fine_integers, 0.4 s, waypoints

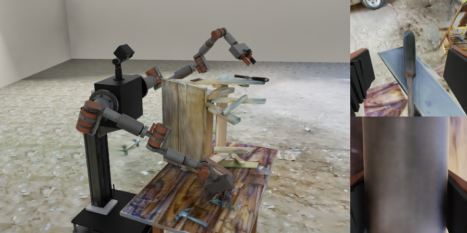R 708 -121 39, 45 34 -82, 88 -3 47, 46. L 725 335 745, 72 -31 -62, -39 -92 0, 58. Camera 946 -1676 1093, -32 88 -34, 94 34 0
70834,-12068,3907,19994,21107,8892,4557,72505,33457,74537,26274,-5413,12739,5790

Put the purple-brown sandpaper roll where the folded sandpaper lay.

70507,-12183,4322,19994,21098,8892,4021,72549,33454,74238,26302,-5438,12723,5740
